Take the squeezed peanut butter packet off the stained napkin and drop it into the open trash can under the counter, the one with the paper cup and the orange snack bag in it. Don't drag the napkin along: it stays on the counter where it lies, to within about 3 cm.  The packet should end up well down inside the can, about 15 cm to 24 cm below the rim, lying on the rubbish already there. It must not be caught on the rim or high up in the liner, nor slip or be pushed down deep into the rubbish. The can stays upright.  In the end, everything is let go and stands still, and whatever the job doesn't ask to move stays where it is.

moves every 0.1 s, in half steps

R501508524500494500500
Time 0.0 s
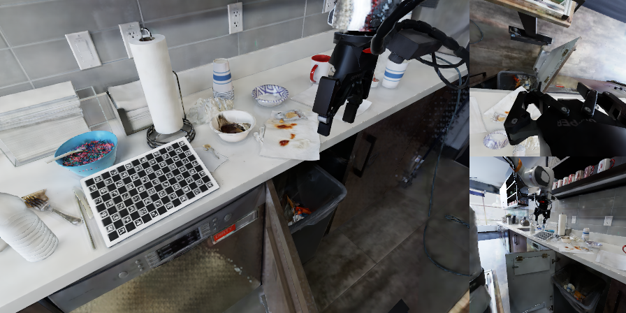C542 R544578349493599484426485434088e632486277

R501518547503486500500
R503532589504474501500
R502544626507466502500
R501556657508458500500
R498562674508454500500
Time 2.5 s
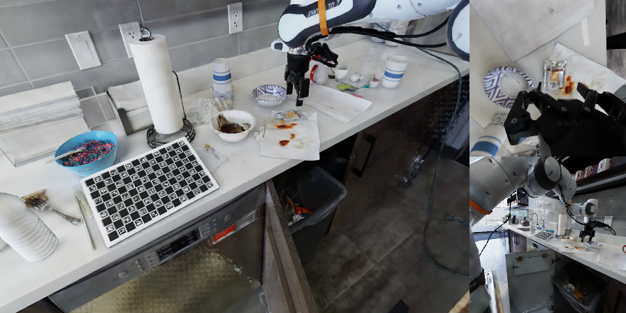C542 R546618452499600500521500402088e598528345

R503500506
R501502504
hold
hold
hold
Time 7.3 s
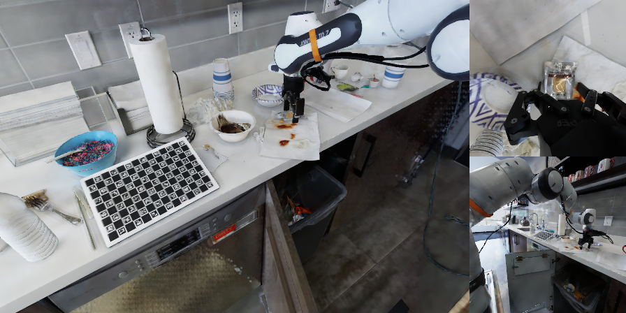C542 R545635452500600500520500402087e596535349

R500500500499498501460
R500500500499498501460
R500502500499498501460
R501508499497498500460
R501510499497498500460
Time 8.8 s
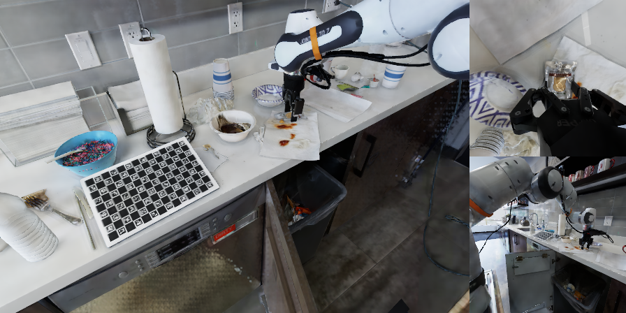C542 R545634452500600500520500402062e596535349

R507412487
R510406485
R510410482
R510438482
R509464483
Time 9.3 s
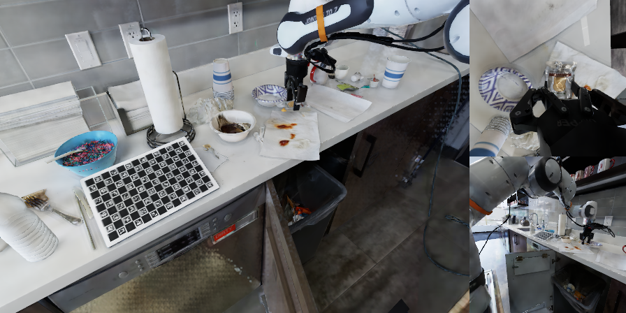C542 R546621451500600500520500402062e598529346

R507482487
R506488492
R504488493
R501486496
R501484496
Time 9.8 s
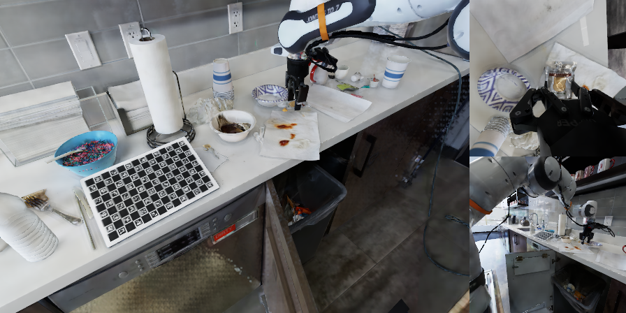C542 R546621450500600500520500402062e598527345

R501488496
R501492496
hold
hold
hold
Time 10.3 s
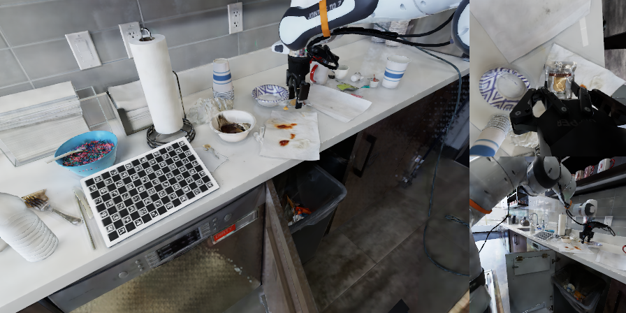C542 R547619450500600499520499402062e598526345

hold
hold
R497500503
R497500503
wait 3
R512500483503498500490
R525500462
R547498427504494501490
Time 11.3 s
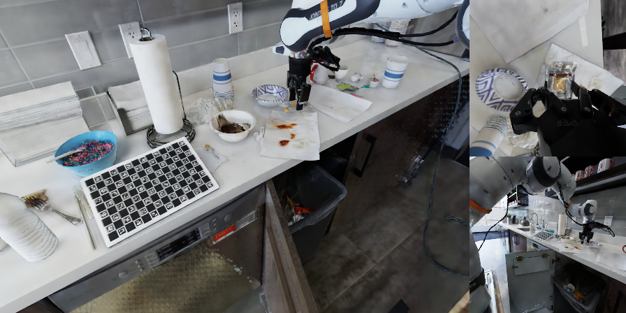C542 R548620448500600499521499402062e599523343

R566494398506492503490
R585490369508490503490
R599488346508488503490
R606488331508488503490
R612492320508488503490
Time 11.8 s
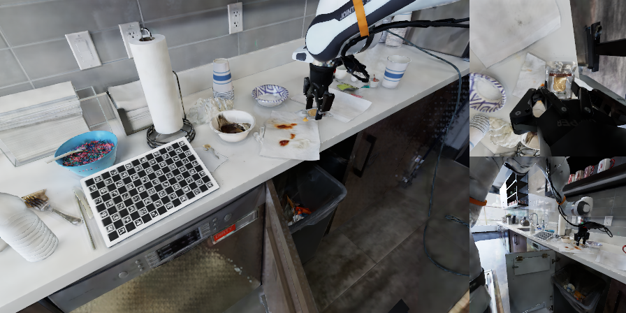C542 R561619428498600502527502404062e608505328

R612504320510488504490
R609508325513488504490
R601534339514488506490
R591556352517488509490
R570592383517490509490
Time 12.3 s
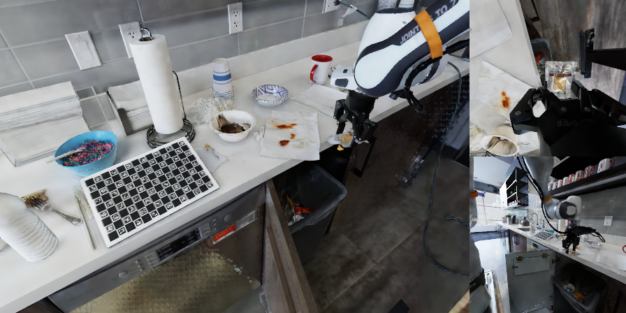C542 R579627400496600507536507407062e617492311

R553618410517494512490
R528640448517498512490
R510654482515500510490
R497668508514502509490
R490678527514502509490
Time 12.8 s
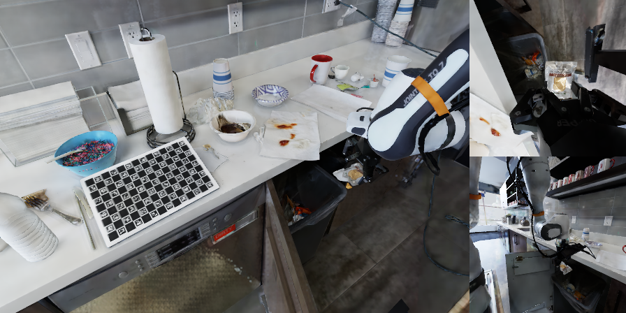C542 R584651387490598515538517409062e614498319

R487686535513502507490
R484688541513504507490
R481678543513504507490
R479666545513504507490
R476646548513502507490
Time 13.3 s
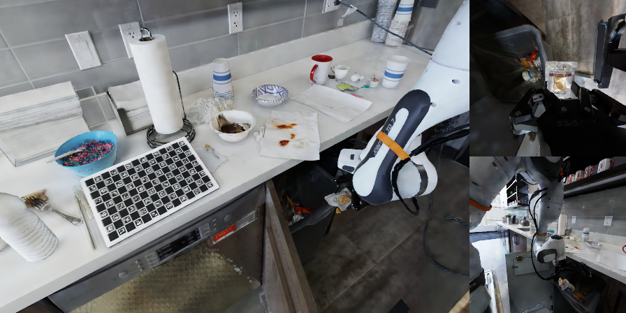C542 R582681388488597520537523410062e609520345

R475628552514502509490
R468610562515502510490
R460598569517502512490
R452580580518502510490
R443566588520502512490
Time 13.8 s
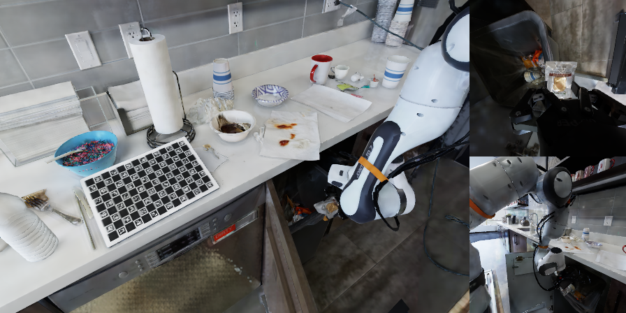C542 R576697395483595527535531412062e607540355

R437550594521502513490
R435538596521502513490
R433532595521502513490
R433532595521502513490
R435538591520504512490
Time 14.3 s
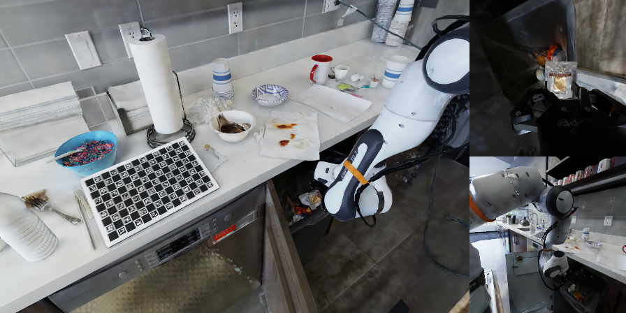C542 R566701408477591535534541415062e606549358

R435546588520504512490e465594504
R435554585520504512490
R436560584521504510490
R448560575520504509490
R456556567518504507490
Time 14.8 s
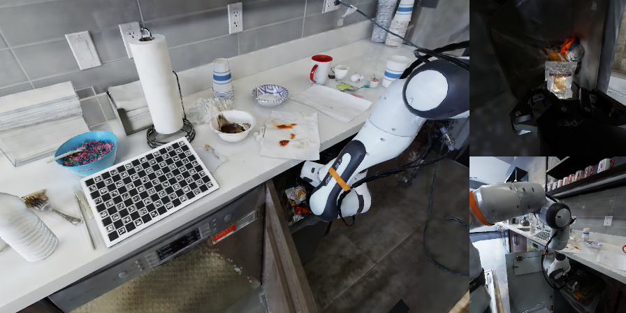C542 R555706421472586542531550419062e602562358

R472544552514504506490
R485532536511502503490
R495520527508502503490
R498514518507502502490
R501512516506502500490
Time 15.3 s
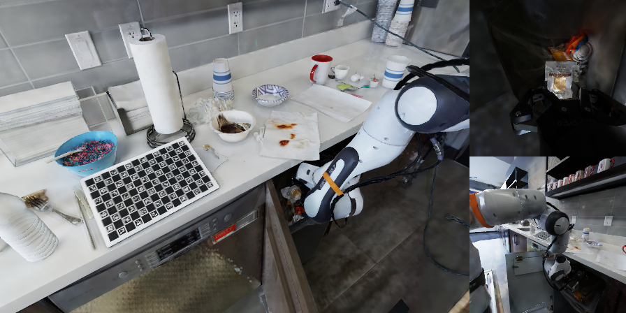C542 R551710426470584546529554421062e600569358

R501512513506502500490
R501512510
R499510504
R499506501
hold
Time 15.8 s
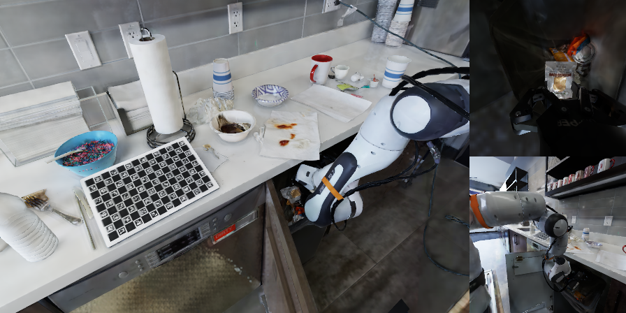C542 R551712427470583548529556422062e599572357

hold
R501496501
R503496500
hold
R503498497
R503498497
R503498497
R503498497
R503498497
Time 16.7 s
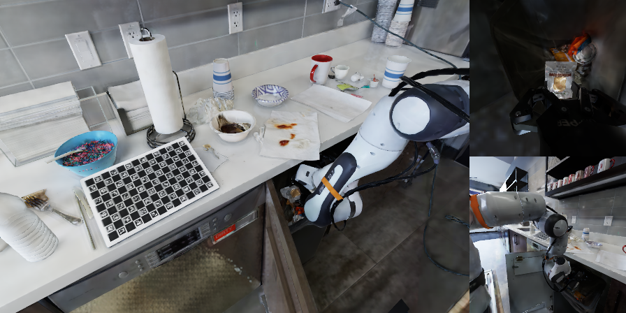C542 R551712427470582548529556422062e599572357

R503498497499500501527
R503498497499500501527
R501498496499500501527
R500498497499500501520
R497498494499500501511
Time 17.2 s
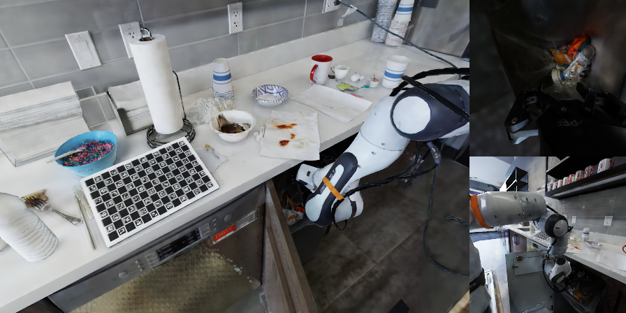C542 R552712428470582548529556422087e599572357

R496498496
R496498496
R499496499
hold
hold
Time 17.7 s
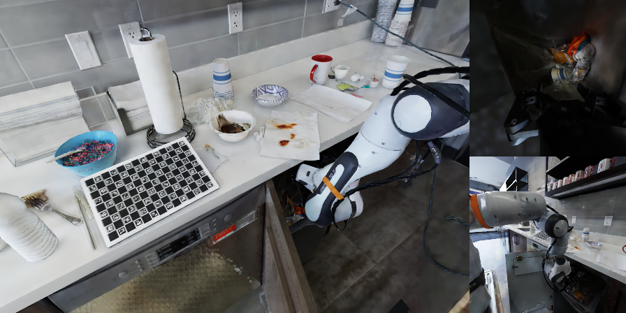C542 R552712427470582548528556422089e599572358

hold
hold
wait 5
R513492485497500497500
R526480469494500494500
R546466447489500491500
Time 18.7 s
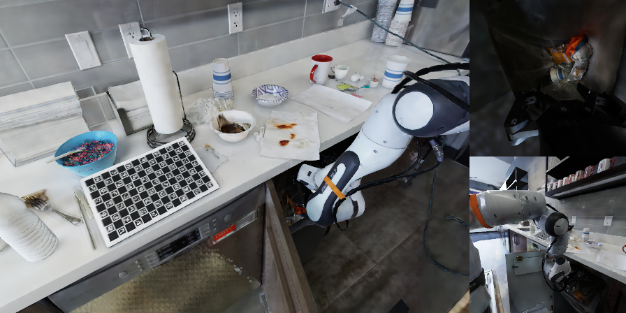C542 R553711425470583546529554421089e600569358

R564452433486500488500
R578448419483500488500
R587450411480500485500
R592458403479500484500e512400489
R592468400479500484500
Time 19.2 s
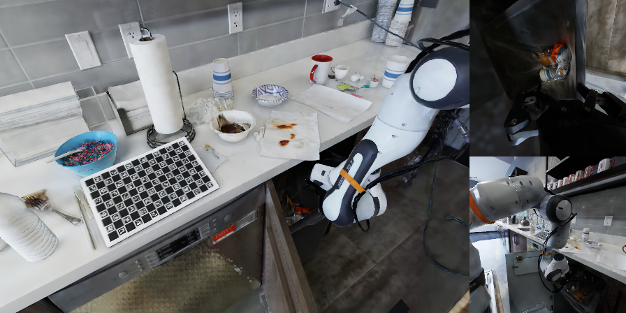C542 R565704411475589538532544416089e603555358

R588468398478500483500
R585464401478500485500
R574440415479502487500
R564418428483502488500
R548398449486502491500
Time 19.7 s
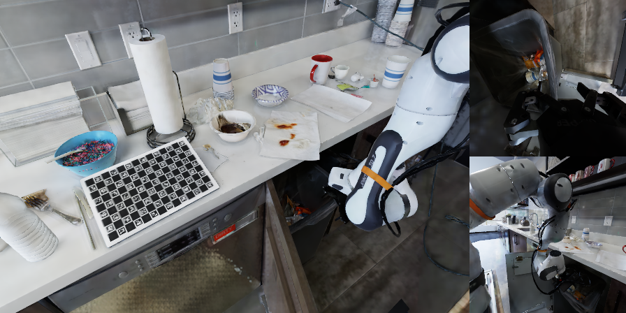C542 R578697395482594528535533412089e606541355

R535386464490502493500
R523396478493502496500
R517412486494502497500
R511442492
R506468497
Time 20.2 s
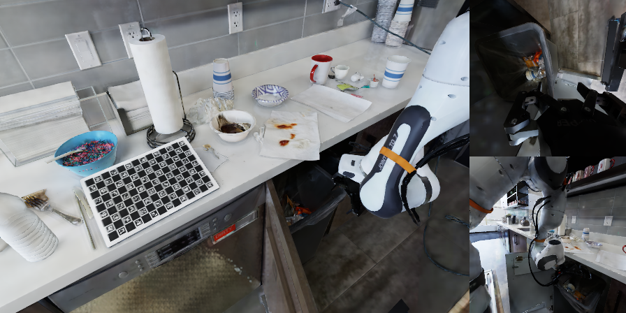C542 R582682390484595525536530412089e609525348

R501486501
R497494506
R497498508
R496498513
R496496513
